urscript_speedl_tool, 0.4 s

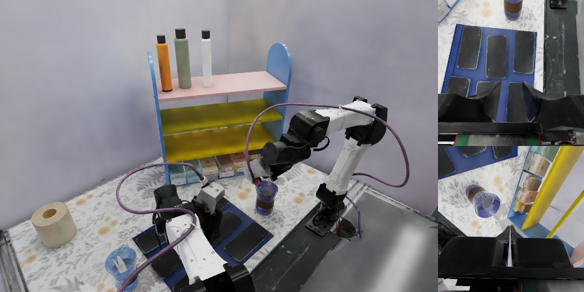R 159 517 679, -44 76 48, -47 -65 60, 1. L -22 611 506, 56 55 62, 75 -2 -66, 41. Camera 750, 0 54 84, 100 0 0

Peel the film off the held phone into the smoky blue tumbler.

speedl(in_tool([-0.013, -0.084, 0.098, 0.01, 0.01, -0.01]), a=5) # right
rq_move(255) # right
speedl(in_tool([0.000, 0.000, 0.000, 0.00, 0.00, 0.00]), a=5) # left
rq_move(137) # left
